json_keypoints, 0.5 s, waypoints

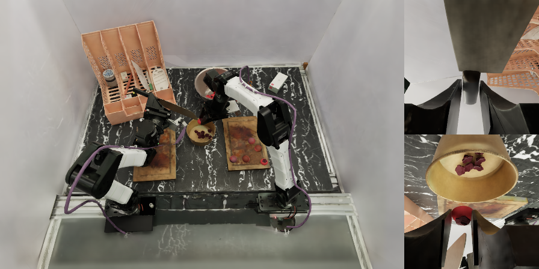R 342 0 111, -8 24 -97, -97 -24 2, 26. L 378 207 227, 99 -16 4, 9 30 -95, 22. Camera -203 23 971, 48 -1 -88, -4 -100 -1
{"right": {"points": [351.2, -28.4, 226.8, 364.3, 5.9, 110.3, 319.7, -5.0, 111.1]}, "left": {"points": [259.5, 225.8, 221.9, 379.7, 212.8, 206.9, 376.1, 200.2, 246.4]}}

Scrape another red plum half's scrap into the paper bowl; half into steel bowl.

{"right": {"points": [348.4, -24.2, 231.7, 351.2, 23.2, 119.4, 308.9, 12.1, 122.2]}, "left": {"points": [258.4, 220.0, 221.7, 377.3, 201.6, 216.6, 375.5, 195.5, 235.6]}}
